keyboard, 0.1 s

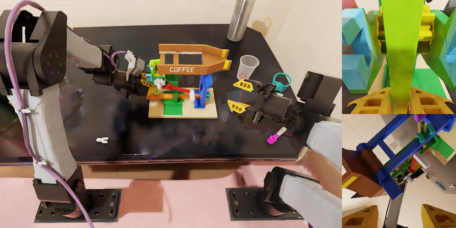R 180 389 338, -76 24 61, -23 78 -59, 39. L -59 466 445, 97 23 -1, -1 1 -100, 14. Camera 547, 0 82 57, 100 0 0

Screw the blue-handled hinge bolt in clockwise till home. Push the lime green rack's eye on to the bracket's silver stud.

L> r1 w1 x14
